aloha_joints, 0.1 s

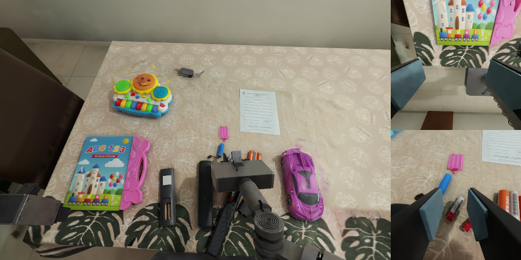R joints 151 -109 -29 33 31 -42 -86, 580 -47 40, 71 8 -70, 10 -100 -1, 30. L joints -121 -88 107 -109 -15 138 -25, 392 413 163, 0 2 -100, 1 -100 -2, 82. Camera 374 65 608, 48 1 -88, 2 -100 0
[-2.118, -1.535, 1.876, -1.897, -0.254, 2.404, -0.443, 1.00, 2.632, -1.901, -0.512, 0.576, 0.542, -0.740, -1.504, 0.37]

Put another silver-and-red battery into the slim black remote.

[-2.118, -1.535, 1.876, -1.897, -0.254, 2.404, -0.443, 1.00, 2.628, -1.904, -0.515, 0.567, 0.546, -0.732, -1.508, 0.38]
